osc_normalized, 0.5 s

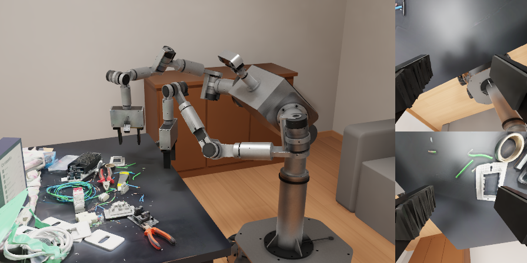R 770 -197 117, -5 -13 -99, 93 -36 0, 72. L 658 55 105, -1 0 -100, -48 -88 0, 72. Base. Camera 1106 1638 833, -32 -88 -34, -94 34 0

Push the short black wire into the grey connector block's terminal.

[0.000, 0.000, 0.000, 0.000, 0.000, 0.000, -1.00, 0.000, 0.000, 0.000, 0.000, 0.000, 0.000, -0.97, 0.149, 0.033, 0.000]
